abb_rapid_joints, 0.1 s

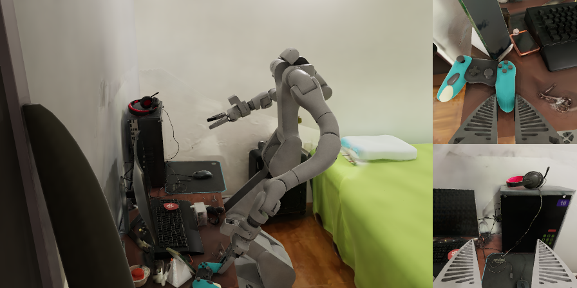R joints -158 -5 12 -168 12 -28 -3, 353 -267 380, 92 -2 -39, -1 -100 3, 119. L joints 112 48 -13 -85 -31 36 -24, 387 527 21, 49 -7 -87, -13 -99 1, 34. Camera 549 1780 1007, -11 -93 -34, -99 11 0
T_ROB_R: MoveAbsJ [-158.0,-5.0,11.8,-168.1,12.4,-27.6,-2.9], vmax, fine, tool0;
T_ROB_R: g_MoveTo 119.0;
T_ROB_L: MoveAbsJ [111.9,47.9,-13.1,-85.2,-31.3,36.1,-23.7], vmax, fine, tool0;
T_ROB_L: g_MoveTo 34.4;

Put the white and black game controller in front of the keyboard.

T_ROB_R: g_MoveTo 118.8;
T_ROB_L: MoveAbsJ [113.5,48.4,-15.2,-88.1,-32.2,38.3,-23.5], vmax, fine, tool0;
T_ROB_L: g_MoveTo 0.0;
